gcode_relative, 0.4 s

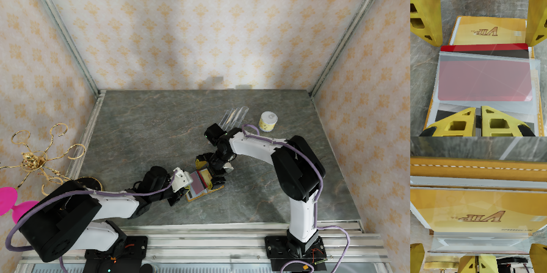R 246 10 29, -26 47 -84, -89 -46 1, 84. L 213 73 20, 41 -68 -61, -87 -50 -2, 0. Camera -100 21 829, 56 -2 -83, 0 -100 2

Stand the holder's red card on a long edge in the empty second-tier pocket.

T1 G91 G1 X0.5 Y-5.7 Z2.1 A0.2 B-0.1 C-0.4 S78.3
T2 G91 G1 X-0.1 Y-0.2 Z-0.2
